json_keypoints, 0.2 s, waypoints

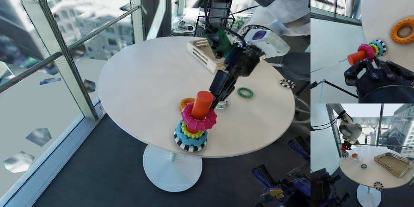R 474 252 130, -16 70 -69, 12 -68 -72, 25. Camera 291 530 438, 61 -34 -71, -49 -87 0
{"arm": {"points": [492.5, 168.1, 213.4, 470.9, 267.9, 146.4, 476.3, 236.7, 113.7]}}

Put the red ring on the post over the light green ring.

{"arm": {"points": [498.0, 171.4, 188.2, 478.1, 263.2, 112.8, 480.9, 249.4, 98.1]}}
